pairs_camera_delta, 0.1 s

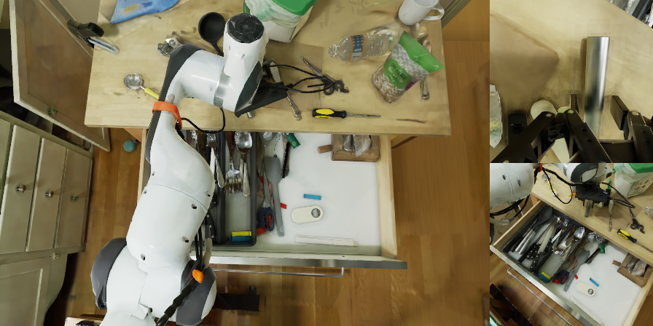R -10 -198 947, -3 15 99, -93 37 -8, 44. Camera 1127, 0 -19 -98

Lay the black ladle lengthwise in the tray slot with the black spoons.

position x=+2 y=-4 z=+6 rotation rx=+1.0 ry=+0.2 rz=-1.1 grip=-3
